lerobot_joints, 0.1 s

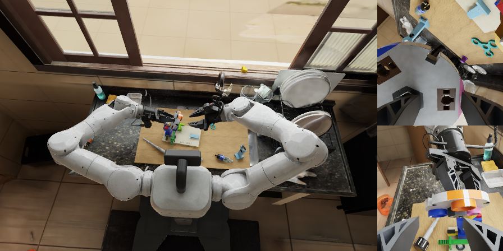R joints 68 -48 -75 -120 109 -6 45, 330 -21 304, 1 89 -46, 99 -9 -14, 44. L joints 158 21 -143 -106 78 -26 46, 381 81 230, 4 -93 -37, 76 27 -60, 47. Camera -178 -25 1209, 47 2 -88, 6 -100 1
{"right_j1.pos": 67.9, "right_j2.pos": -47.8, "right_j3.pos": -74.7, "right_j4.pos": -119.9, "right_j5.pos": 109.3, "right_j6.pos": -6.0, "right_j7.pos": 45.1, "right_grip.pos": 49, "left_j1.pos": 157.6, "left_j2.pos": 20.9, "left_j3.pos": -143.4, "left_j4.pos": -105.7, "left_j5.pos": 77.5, "left_j6.pos": -26.2, "left_j7.pos": 45.6, "left_grip.pos": 52}

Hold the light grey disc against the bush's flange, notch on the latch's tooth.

{"right_j1.pos": 62.7, "right_j2.pos": -48.0, "right_j3.pos": -72.5, "right_j4.pos": -118.8, "right_j5.pos": 110.2, "right_j6.pos": -9.4, "right_j7.pos": 43.8, "right_grip.pos": 50, "left_j1.pos": 159.4, "left_j2.pos": 19.9, "left_j3.pos": -142.6, "left_j4.pos": -103.5, "left_j5.pos": 79.0, "left_j6.pos": -23.3, "left_j7.pos": 50.6, "left_grip.pos": 1}
